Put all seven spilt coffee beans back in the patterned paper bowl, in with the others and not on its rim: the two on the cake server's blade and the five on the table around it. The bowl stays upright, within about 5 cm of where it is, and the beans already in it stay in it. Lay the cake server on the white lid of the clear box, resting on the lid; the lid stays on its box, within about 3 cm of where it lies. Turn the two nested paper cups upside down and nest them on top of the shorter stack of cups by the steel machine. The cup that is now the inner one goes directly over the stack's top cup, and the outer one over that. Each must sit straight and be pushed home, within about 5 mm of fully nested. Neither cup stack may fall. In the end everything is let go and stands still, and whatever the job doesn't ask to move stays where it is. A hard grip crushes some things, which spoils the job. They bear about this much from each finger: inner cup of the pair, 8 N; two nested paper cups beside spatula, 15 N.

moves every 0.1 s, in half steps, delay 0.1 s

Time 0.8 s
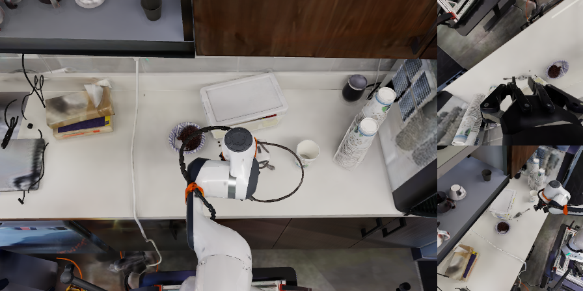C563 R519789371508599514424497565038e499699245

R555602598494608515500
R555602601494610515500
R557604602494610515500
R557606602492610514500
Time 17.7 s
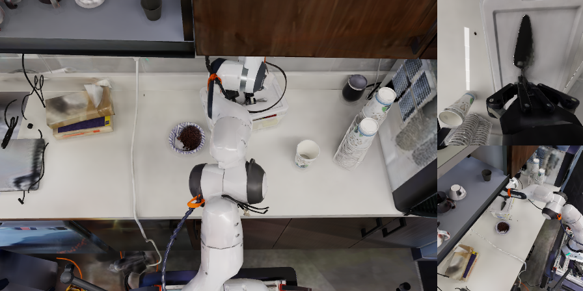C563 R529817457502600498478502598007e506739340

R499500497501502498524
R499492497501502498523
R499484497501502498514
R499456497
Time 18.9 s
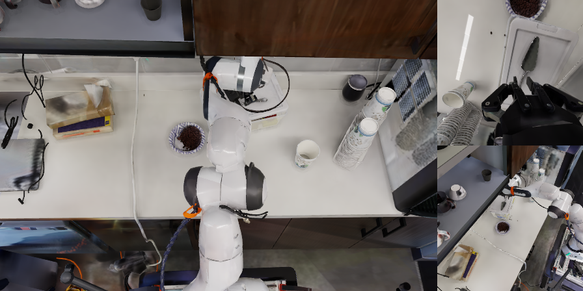C563 R524804449502600501451501587031e504724330

R442498327506410497500
R437500312506400497500
R432502300508394498500
R433530307508390498500
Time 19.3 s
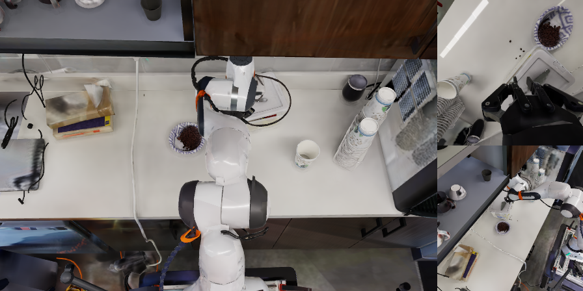C563 R516804432502600502419500558031e503710313

R435558320510388499500
R450600370511406497500
R465634416509422496500
R480644459508444498500
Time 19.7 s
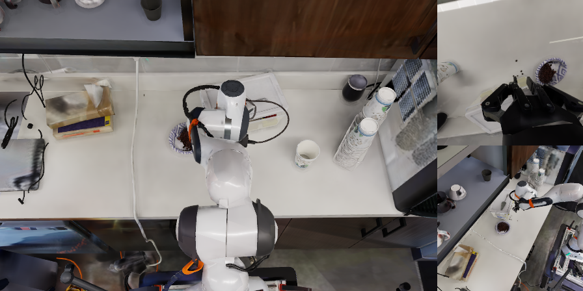C563 R507814411499600506400499507031e504701299

R485644487505458499500
R492630502505472499500
R495616509505480499500
R498596508505488499500
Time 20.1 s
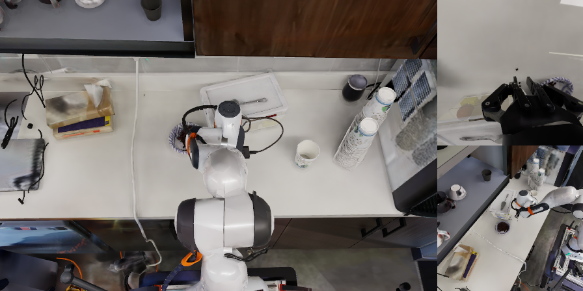C563 R505834410499600507400500490031e503704305

R497578505504492500500
R498556503
R499540502
R499522502
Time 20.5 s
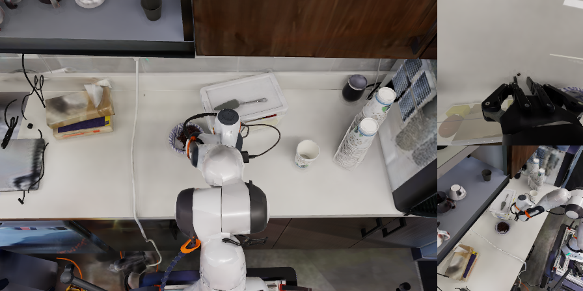C563 R505844410499600507401500488031e502708311

R499510502
R499504502
hold
hold
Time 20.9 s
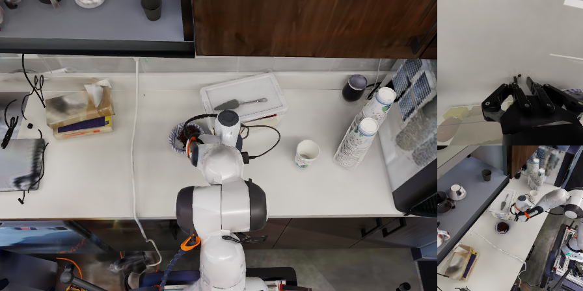C563 R505845411499600507401500488031e502709313

hold
R499504497
R499504495
R500504493
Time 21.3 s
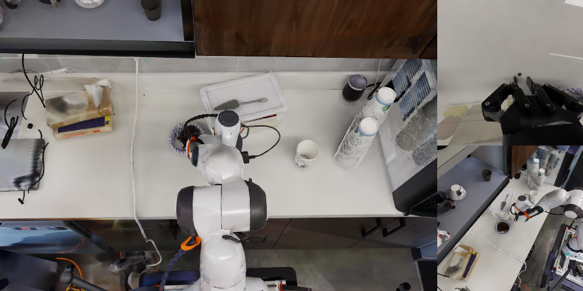C563 R505845411499600508401500487031e502709313

R500502493
R500500496
R499496497
R499496497
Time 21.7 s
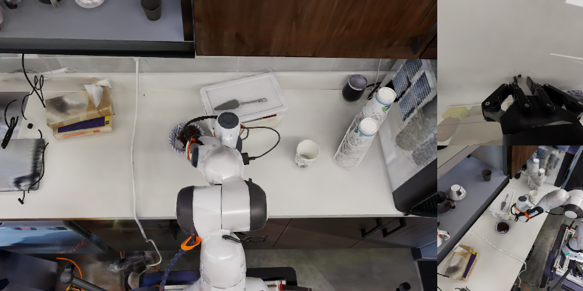C563 R505846411499600509401500487031e502709313

R498496499
R498496499
R501496498
R501496498
R501496498
R501496498
R499496497
R499496497
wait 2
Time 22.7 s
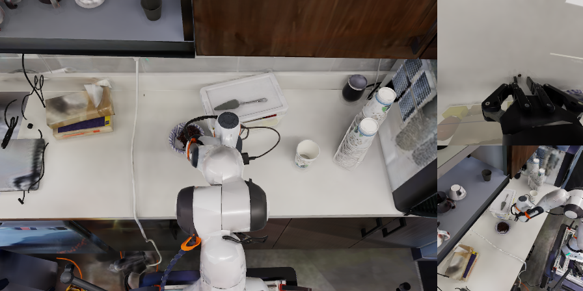C563 R505845411499600509401500487031e502709312

hold
hold
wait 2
R504504498498500499490
R509506496498500499490
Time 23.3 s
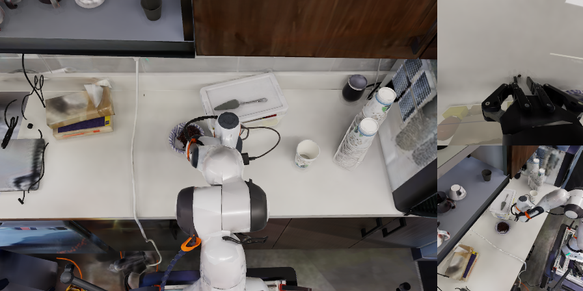C563 R505845410498600509401500487030e502708312

R509508496498500499492
R508510498
R506512501
R505514503
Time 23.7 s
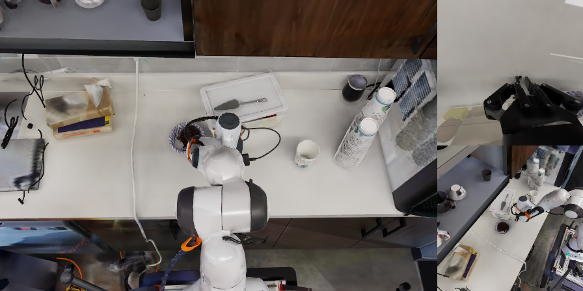C563 R505846410499600508401500487020e502708312

R504516505
R504518505
R503518506
R504516509
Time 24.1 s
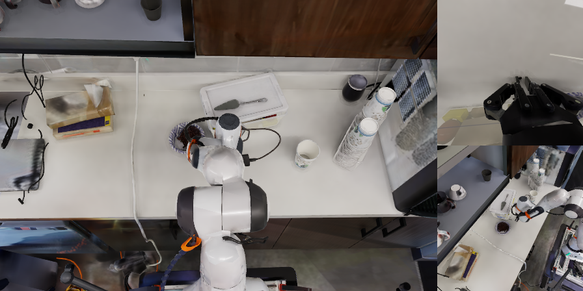C563 R505846409499600508401500487020e502709312

R504516509
R503514511
R503514511
R503514511
R501510510
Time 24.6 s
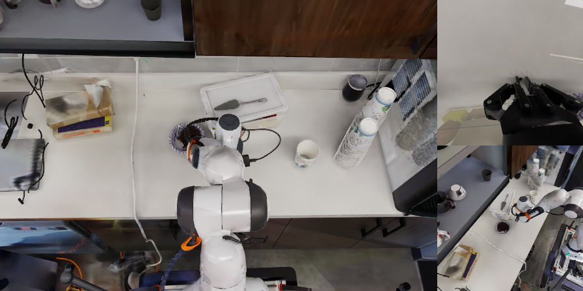C563 R506847409499600508401500487020e502709313

R501506510
R500502509
R500502504
hold
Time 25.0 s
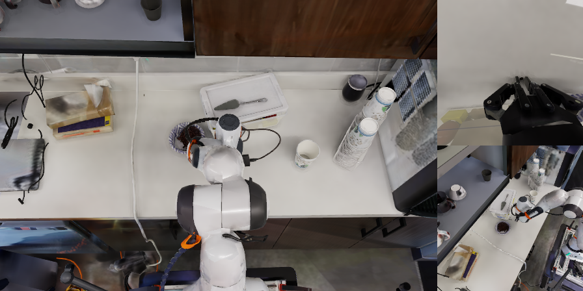C563 R506848410499600508401500487020e502709314

hold
hold
hold
R499502497500500500479
R499502497500500500479
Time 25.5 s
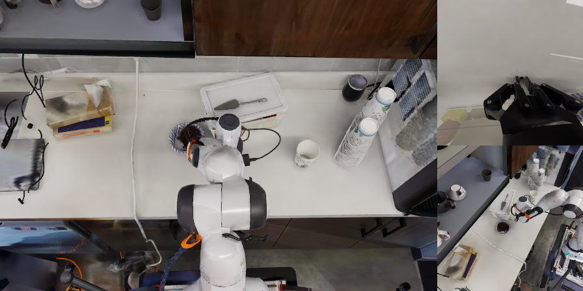C563 R506848410499600508401500487019e502710314

R499502497500500500482
R499502497500500500491
R499502497500500500491
R499502497500500500491
R499502497
R499502497
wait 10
R499470495
R498436492
R460408489508496502491
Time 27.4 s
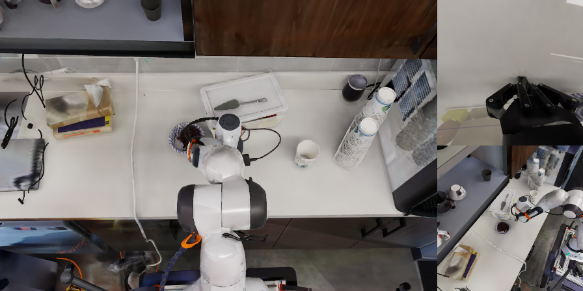C563 R506848410499600509401500487009e502709313

R423382486514492503491
R371386479522486506491
R338402474528484507491
R333434499536482509491
